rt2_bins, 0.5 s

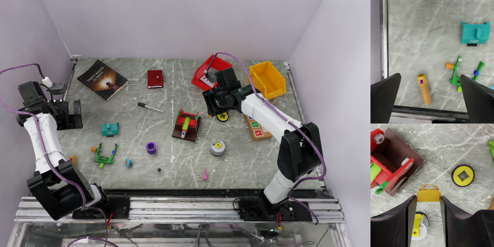R 365 -113 134, 51 30 -81, 49 -87 -1, 37. L 264 432 169, 56 6 -82, 11 -99 0, 90. Camera -200 28 953, 52 -3 -85, 0 -100 3

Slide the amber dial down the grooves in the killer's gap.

0 75 121 130 130 126 133 255 128 128 128 128 128 128 3
